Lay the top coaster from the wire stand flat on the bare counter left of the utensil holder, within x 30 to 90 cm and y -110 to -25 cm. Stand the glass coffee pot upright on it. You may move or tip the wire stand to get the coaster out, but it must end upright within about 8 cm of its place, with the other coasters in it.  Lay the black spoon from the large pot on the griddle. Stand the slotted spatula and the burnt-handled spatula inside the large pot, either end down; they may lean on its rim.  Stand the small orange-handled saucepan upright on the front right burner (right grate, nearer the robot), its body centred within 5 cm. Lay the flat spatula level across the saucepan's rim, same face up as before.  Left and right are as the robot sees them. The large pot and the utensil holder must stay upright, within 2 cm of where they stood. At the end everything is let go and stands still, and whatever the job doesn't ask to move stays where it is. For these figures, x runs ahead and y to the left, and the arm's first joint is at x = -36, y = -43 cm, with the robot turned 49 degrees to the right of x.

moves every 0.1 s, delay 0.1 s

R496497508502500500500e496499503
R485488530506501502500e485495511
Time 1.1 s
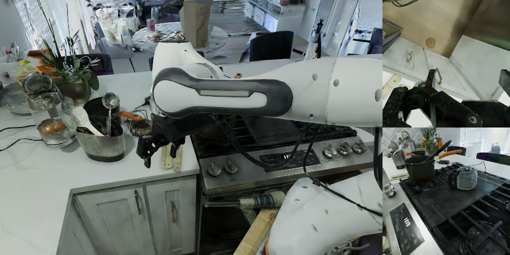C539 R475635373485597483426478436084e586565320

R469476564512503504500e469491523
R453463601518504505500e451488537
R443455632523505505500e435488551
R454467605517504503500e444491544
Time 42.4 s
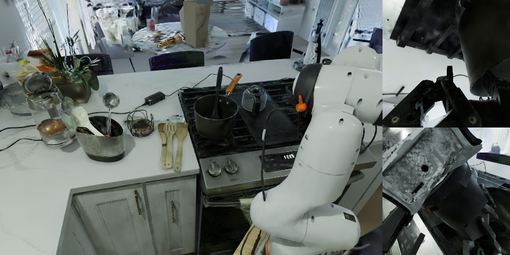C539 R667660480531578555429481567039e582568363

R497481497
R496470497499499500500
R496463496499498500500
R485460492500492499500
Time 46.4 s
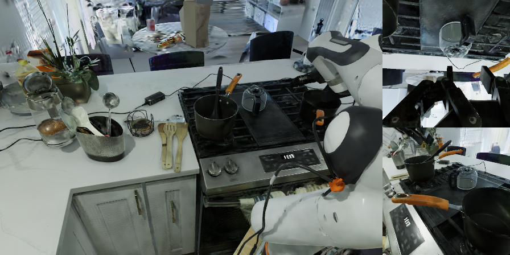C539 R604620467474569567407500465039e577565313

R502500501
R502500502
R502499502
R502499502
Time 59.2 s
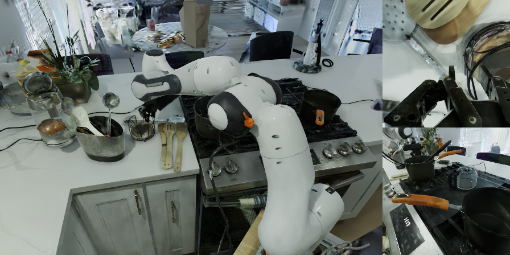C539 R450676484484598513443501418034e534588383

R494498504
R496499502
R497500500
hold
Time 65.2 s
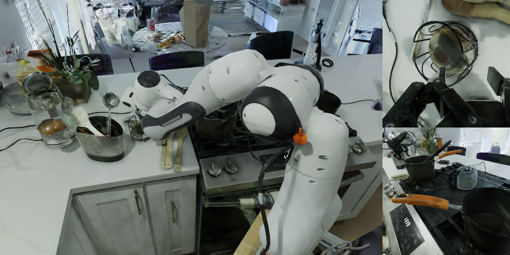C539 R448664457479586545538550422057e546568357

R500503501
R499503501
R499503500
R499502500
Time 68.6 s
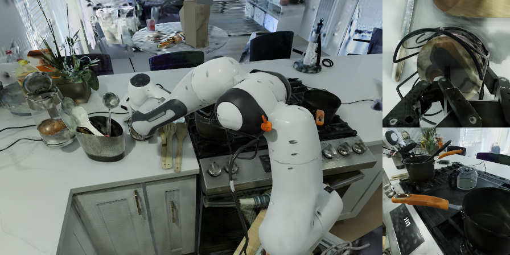C539 R444682466487593533536536414045e536579372

R503516496499498499462
R504517495498498499465
R505518495498499499467
R505518495498499499468
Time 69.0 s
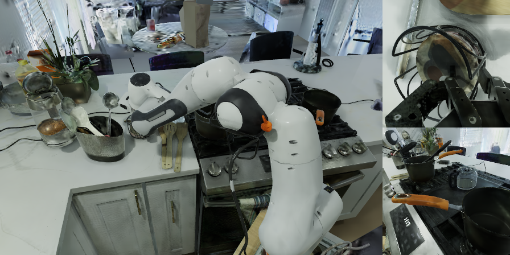C539 R442680467485593534536538415032e536579372

R505518495498499499468
R505518495
R505518495
R505518495
R505518495
R505518495
R505518495
R505518495
R505518495
R505518495
R505518495
R505518495
R505518495
R505509496
R505500496
R505492497
R505485497498499498471
R505479498497499498474
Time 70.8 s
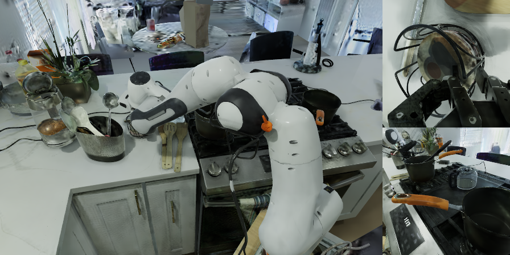C539 R442678468484592535536538415024e536579372

R504473499497499498477
R502468500497498499480
R501464501497498499483
R499462503497498500484
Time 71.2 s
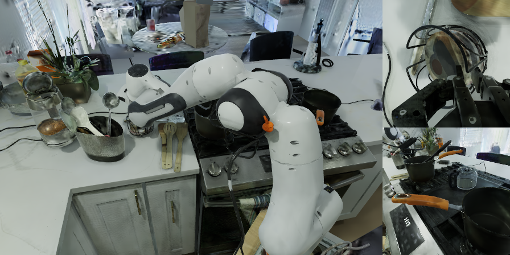C539 R442672469486593535536538415014e536578372

R498460505498498500486
R497458505498498500487
R497455504498498500488
R499444497499497501488
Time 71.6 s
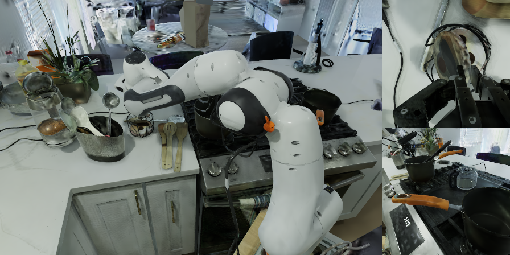C539 R441662472487593534536537414011e537578371

R501434490499496502488
R507429472501495503490
R514428456502494504490
R520431442504494504490
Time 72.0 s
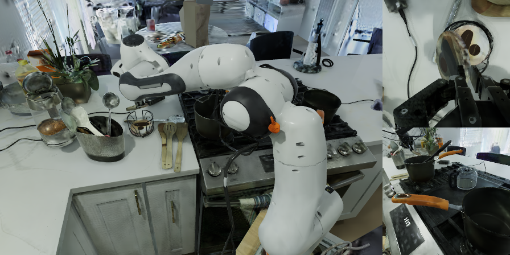C539 R441646472485592536536539415011e539575368

R520453449502495502490
R525457444503495502490
R527458442503494502490
R529453437504493503490
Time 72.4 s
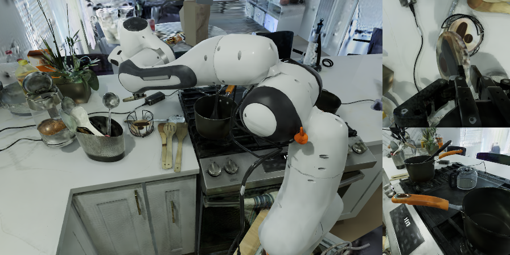C539 R443631461481590539538543418011e546569357

R530446433505493504490
R525460446504494503490
R526460445504494503490
R526461444503494503490
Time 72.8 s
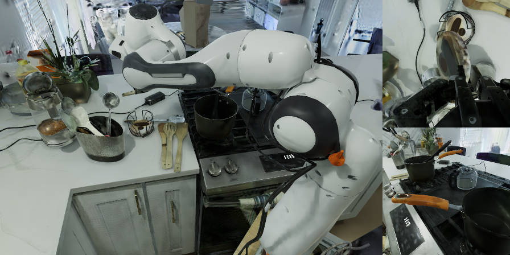C539 R449615446476587543540549423011e557563341

R526456440503494504490
R524457443503494504490
R523462448503495504490
R519478463502496503490
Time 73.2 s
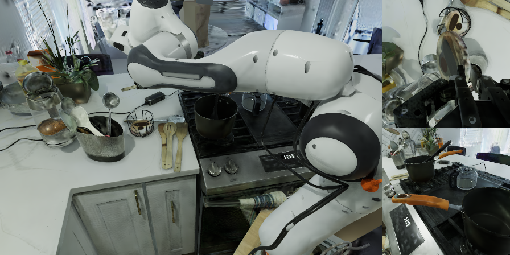C539 R454602434472584546541554426010e565562330

R514491476500496502490
R510501486499497501490
R507504491498497501490
R505503493498497501490
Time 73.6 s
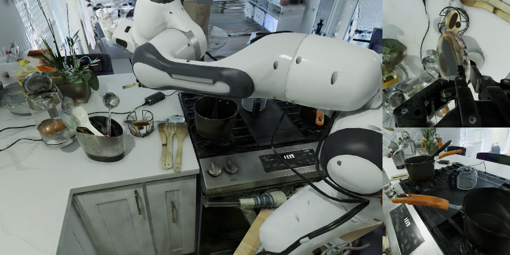C539 R457598428471583548541556428010e570563323

R504500493498497501490
R503498493499497501490
R503497494
R502498495
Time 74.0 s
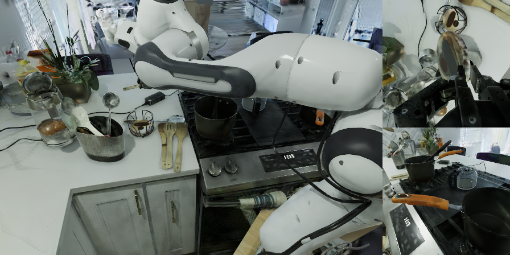C539 R458598427470584546542555428010e570563323

R501500497
hold
hold
R499501502
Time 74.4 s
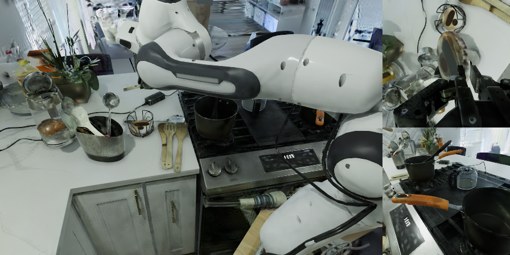C539 R459598426469583545543555428010e572563322

R499500502
R499499502
R499499502
R499499502
R498499502
R498499502
R498499502
R498499502
R498499502
R498499502
R498499502
R499499501
hold
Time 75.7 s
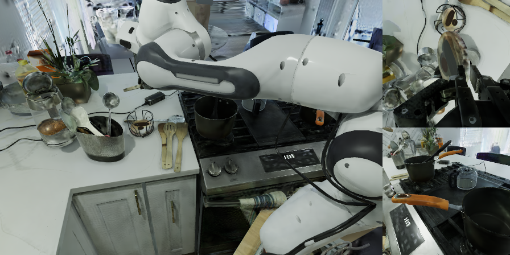C539 R459598426469584545543555428010e571563322

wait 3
R499502500e500500501
R495505498500501499490e498499503
R488511496501502498490e496499508
R479519493501503497490e493498513
R469526489502504496490e489498518
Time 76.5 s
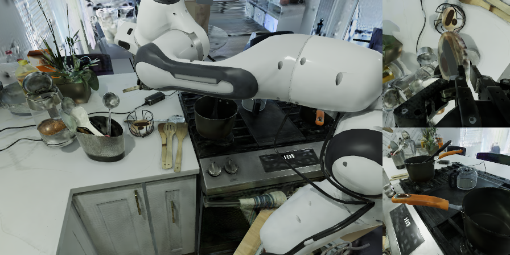C539 R457599426470584545543554428010e571563323

R460531485504504495490e485498522
R452535481505504495490e480498525
R444539476507504496490e475499527
R437542471509503498490e470501527
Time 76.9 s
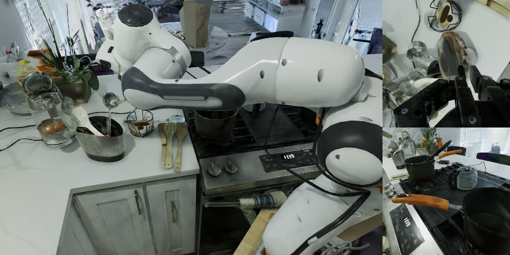C539 R447609420476584548545554429010e567562329

R432544464511502499490e466503525
R428546456512500501490e462505523
R424547447513498503490e458507520
R423547439513496506490e455509516
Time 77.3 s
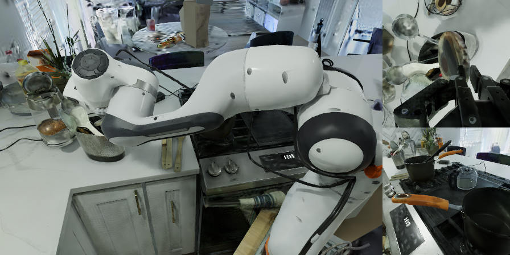C539 R432621410479580556546558433010e559562335

R423548430513494508490e453511511
R425549422512492510490e452514506
R428549415511491512490e452515501
R432548409510489513490e453517496
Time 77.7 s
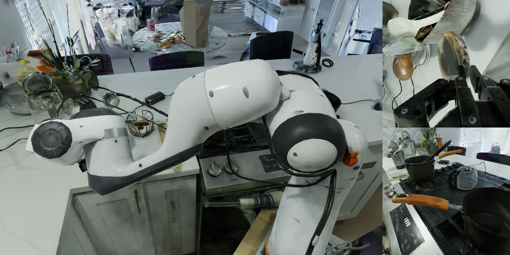C539 R409638385471570565547570446010e544566337

R439547406508487514490e455518491
R446545406506486514490e459518488
R455542409504486514490e464518485
R462538415503486513490e468517484
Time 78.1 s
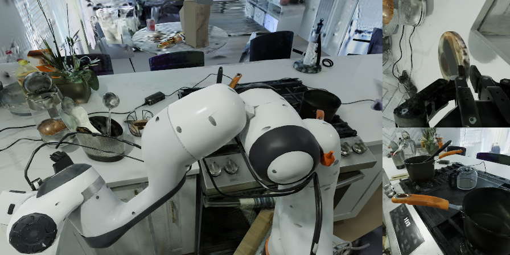C539 R393653356454560566544579458010e532571335

R470533423501487512490e473516484
R477528433500489510490e479514486
R483521447499491509490e484511488
R487513464499493507490e490507492
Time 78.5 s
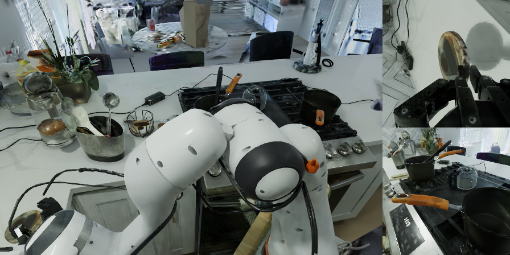C539 R387664332441554560541584465010e524575330

R491505480499495505490e495504495
R494501490499497503490
R496498495499498503490
R497498495499498503490
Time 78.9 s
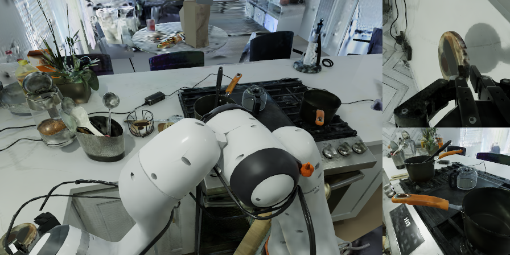C539 R385667327438553558540585466010e522577329

R498499494499498502490
R498499494500498502490
R499499495
R500500497
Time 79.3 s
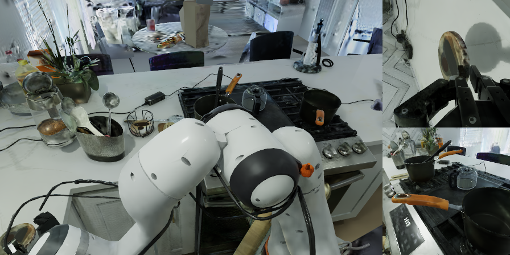C539 R384667326437552558539585466010e522577328

hold
hold
hold
hold
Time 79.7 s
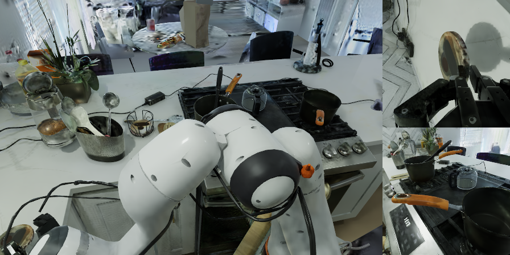C539 R384667325436551557539586466010e522577328

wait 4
R499511502
R497521503
R497521503
R496525503
R495523503
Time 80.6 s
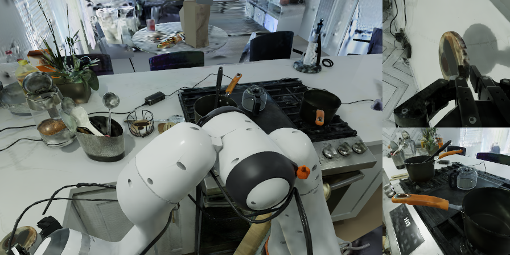C539 R384671326436551557539586466010e520578328

R494520502
R493515502
R493512501
R493510500
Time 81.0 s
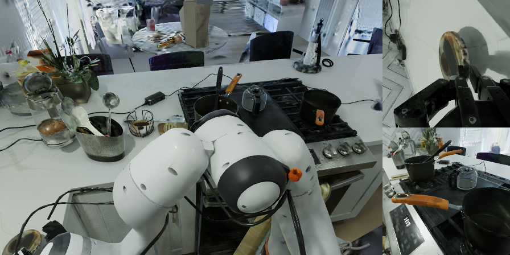C539 R384678327436552557539586466010e518580328

R493509499
R492509499
R492509499
R492509499
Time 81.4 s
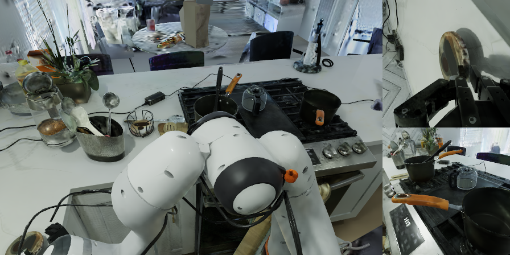C539 R384681327436552557539586466010e516581328

R492506498
R492503498
R492500498
R493499499
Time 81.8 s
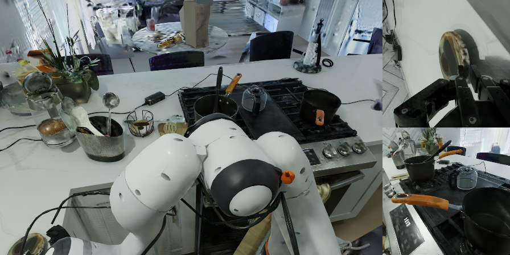C539 R384683327437552557540585466010e515582328

R493498499
R494499499
R496500499
R498501499
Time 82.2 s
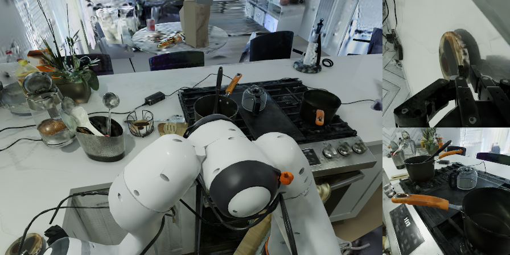C539 R383682327436552557539586466010e515583328

hold
hold
hold
hold
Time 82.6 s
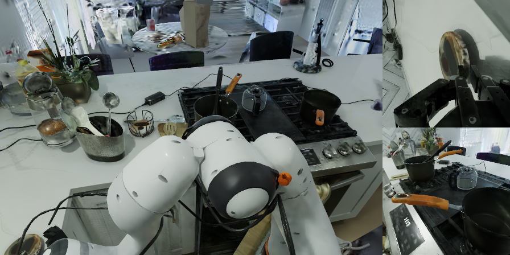C539 R382683327436552557539586466010e514583328

hold
R501499501500500500514
R501499501500500500512
R501499501500500500512
hold
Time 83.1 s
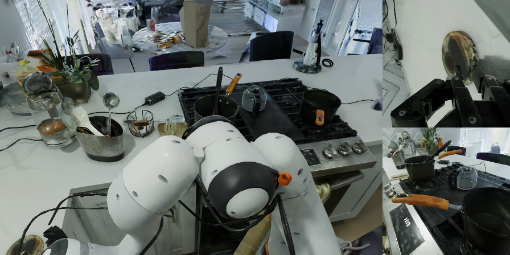C539 R382683327436552557539586466020e514583328

hold
hold
R500500500
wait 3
R508492493
R516484485
R525463481499501501500
R533444481
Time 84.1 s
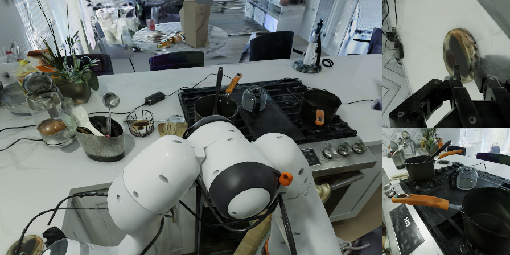C539 R382681325435551556538586466022e516582327

R546434488498507501540
R557430495498511502540
R560444501498512502540
R558459504498512501530
